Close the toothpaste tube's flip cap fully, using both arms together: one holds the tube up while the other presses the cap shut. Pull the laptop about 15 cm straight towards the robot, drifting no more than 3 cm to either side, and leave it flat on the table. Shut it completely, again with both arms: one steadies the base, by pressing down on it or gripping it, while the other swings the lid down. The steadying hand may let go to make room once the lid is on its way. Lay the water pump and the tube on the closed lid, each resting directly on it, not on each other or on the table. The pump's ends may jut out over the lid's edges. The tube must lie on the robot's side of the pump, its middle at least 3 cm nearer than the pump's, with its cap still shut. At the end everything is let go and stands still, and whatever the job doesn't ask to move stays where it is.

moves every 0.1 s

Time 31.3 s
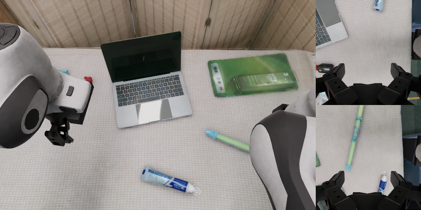C565 R565643288500600501484501401085e546559171 L441646304500600498485498401085e422559189

L511508495500501500500
L523517490500502500500
L530522488
L528521489501502500500
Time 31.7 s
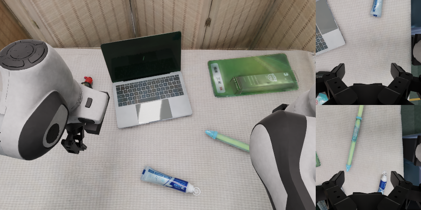C565 R565643288500600501484501401085e546559171 L449652300500600498482498402085e422559188

L526518489
L527519489501502500500
L527520489501502500500
L527520490500502499500
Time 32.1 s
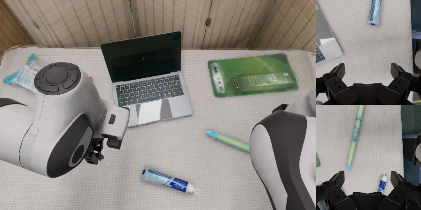C565 R565643288500600501484501401085e546559171 L460660295499600499479499402085e421559189

L527520490
L528520490500502500500
L528520489501503500500
L528520489
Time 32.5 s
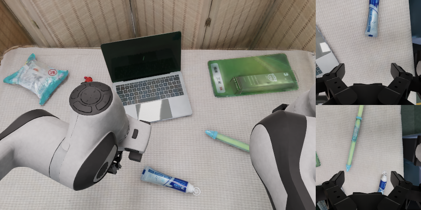C565 R565643288500600501484501401085e546559171 L471668291500600499475499403085e422557194

L527520489500501499500
L527521489500502500500
L528520489
L528520489501502500500
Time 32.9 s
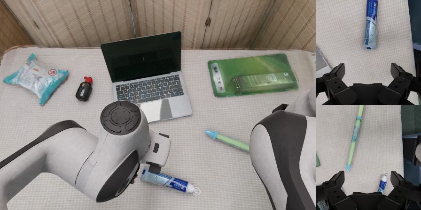C565 R565643288500600501484501401085e546559171 L482676286499600499472499404085e425554201

L527520490
L527520490500502499500
L528520489500502500500
L528519489500502500500
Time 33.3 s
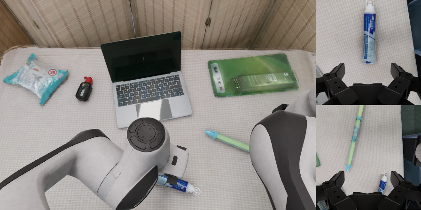C565 R565643288500600501484501401085e546559171 L493684281500600500469500405085e430552210

L526518490
L516512495
L512509497500501500500
L511508496
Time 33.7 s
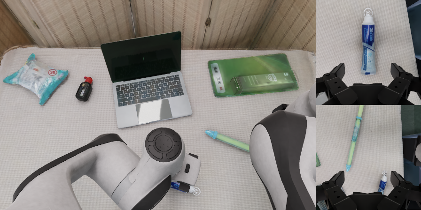C565 R565643288500600501484501401085e546559171 L500689278500600500467500405085e435552216

L513510495500501500500
L511509497
L509506498
L507505498501501500500
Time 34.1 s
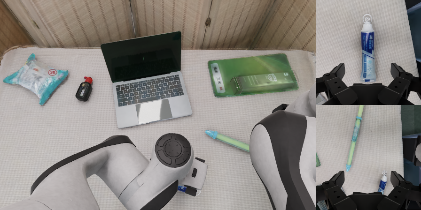C565 R565643288500600501484501401085e546559171 L504692276500600500466500406085e438552221

L506505498
L506505499
L506505499
L506504499
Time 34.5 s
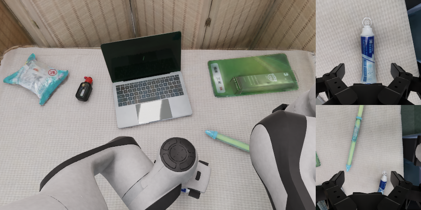C565 R565643288500600501484501401085e546559171 L506694275500600500466500406085e440552223

L503502499
hold
hold
hold
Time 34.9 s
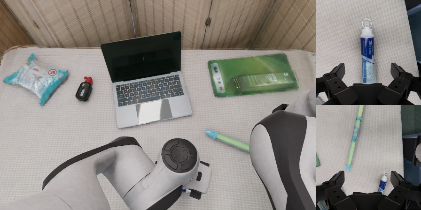C565 R565643288500600501484501401085e546559171 L506694275500600500466500406085e441552225

R496511501500500505460 L500515501500500500481
R492521501501499509460 L500531501500500500481
R493524502501499510460 L500535501499500500484
R492525503502499510460 L501532501500500499493
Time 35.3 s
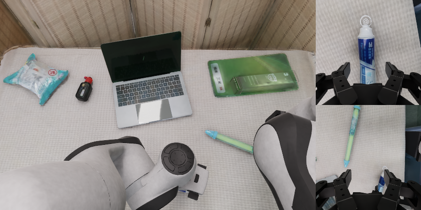C565 R563651288489599502485500401055e548558173 L506705275500600499466499406066e446554237

R489525503502499512460 L501529502
R493521502501499509460 L501524500
R493523502501499509460 L501520501
R489524504502498512469 L501513504
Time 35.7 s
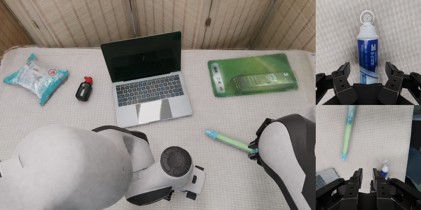C565 R559660289474596503487500401015e552556178 L506714276500600500466500406066e450558248

R487534503502498515479 L501509499500500501460
R490536503501499515490 L501506498499499500460
R489532504502499515500 L501499502500500500460
R488531504502499515500 L500499501500500500460
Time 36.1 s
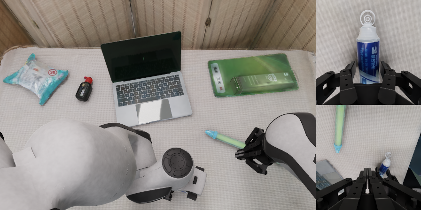C565 R554674290454588504489499401001e558553190 L507716275500600500466500406041e451559251

R488533503502499514500 L499500500500500500460
R487533504502498514499 L499500500500500500463
R487529505502499513499 L499485500500500500469
R486525505501499512499 L498471500500500500472
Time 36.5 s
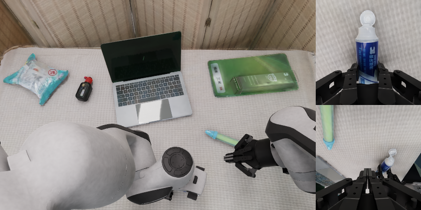C565 R548687290437578505491499400001e561552209 L507713276501600500466500406028e450558248

R488517504501499509499 L498467501501500500472
R485517504502499509499 L492472505499497496472
R480519504502499511499 L487477511497495491490
R481518502501500509499 L484479515498495491490
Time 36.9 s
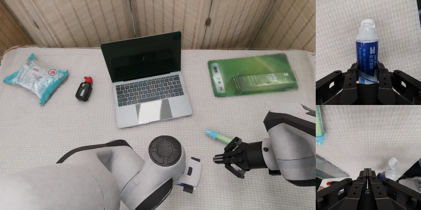C565 R541694291427568505492499400001e558554224 L503702279507600499471501404028e444553233

R478514504501500507499 L482482516499494490490
R470507505502500507499 L483488516497493487490
R477505503501499505499 L486495515497495490490
R478509502500499503499 L484494516498495490490
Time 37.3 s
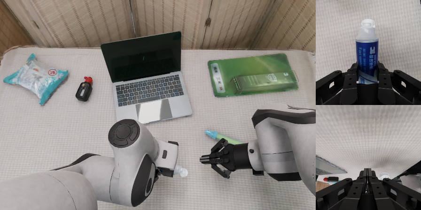C565 R531698292422562505493500400001e554556234 L496698286521598497480501402028e439552226

R474504504501500505499 L487490516498493488490
R477504501500500504499 L487491515499495489490
R483506501 L487494512498496492490
R487502504501500501499 L492494511498495492490
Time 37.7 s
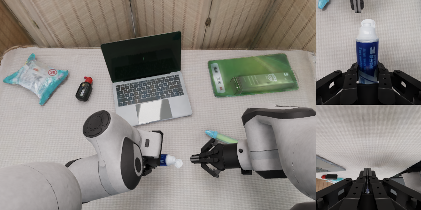C565 R523699293419558505493500400001e552557237 L491695291534594497489500401028e436551226

R484501502 L488493515499495491490
R486503500 L489495510499497493490
R491503501 L498497503499499497490
R492501501 L501497501
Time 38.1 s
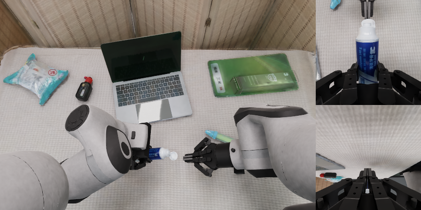C565 R518699293418558505494500400001e550558238 L487693295542591497493500400028e434551226

R492502501 L501498501
R492502500
R493502500
R493502500
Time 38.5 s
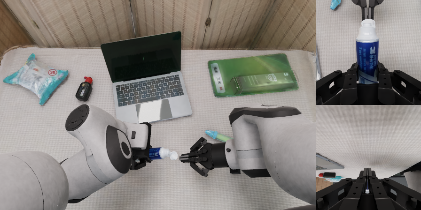C565 R515700293418558505494500400001e549558238 L488693295542591497493500400028e434551226

R494501501
R496501501
hold
hold
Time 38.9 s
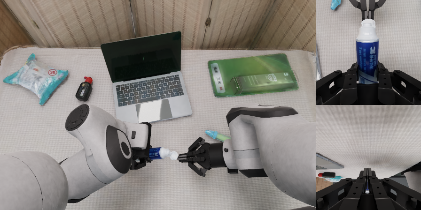C565 R513700293418558505494500400001e549557237 L488693295542591497493500400028e434551226

hold
R495495501
R489489501
R492482501
R499480499
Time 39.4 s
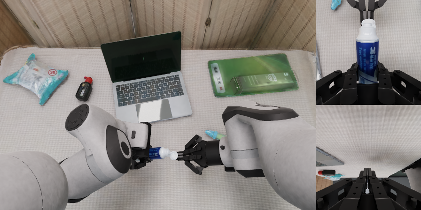C565 R511695294419558506493500400001e550556232 L488693295542591497493500400028e434551226

R507480498
R506478497
R502479498
R499480498
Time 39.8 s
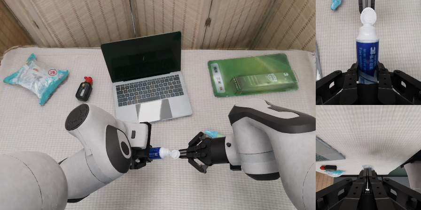C565 R512686294418557506493500400001e553553223 L488693295542591497493500400028e434551226

R494484499
R490487499
R489492499
R490495499
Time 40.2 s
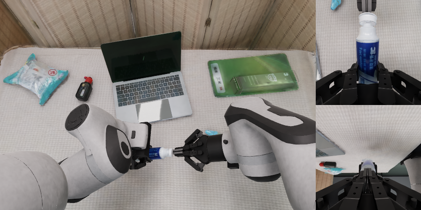C565 R509682294418558505494500400001e555552217 L488693295542591497493500400028e434551226

R493498499
R495499499
R495499500
R493500500
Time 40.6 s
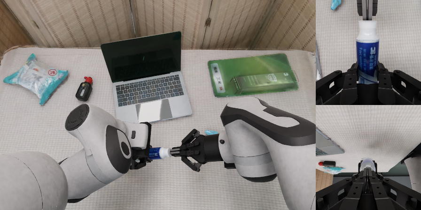C565 R507681294419558505494500400001e554552217 L488693295542591497493500400028e434551226

R494501500
R495500499
R496500499 L502499500
R497500500 L503499500
R497500500 L503499500
R497500500 L503499500
R497500499 L503499500
R497500499 L503499500
R497500499 L503499500
R507495499 L503499500
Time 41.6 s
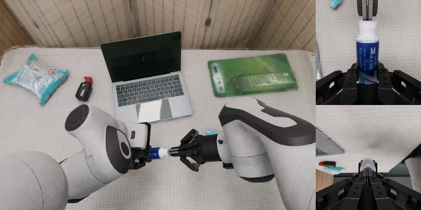C565 R506681294419558506493500400001e554552217 L487693295541591497493500400028e434551226

R517490498 L503498500
R522489500499500501540 L487502502500500502490
R521491502499501501540 L468507504501499505490
R516496503499500500540 L457508505501500507490
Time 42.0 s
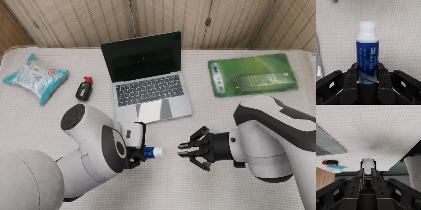C565 R513678295418557506492500400019e557552214 L480695296538593498493500400028e434551226

R511497503500499499538 L473503503500501504490
R510498508499500500528 L475503503500500504490
R509500513499500499519 L470506503500500505490
R510502517499500499509 L460508504500500507490
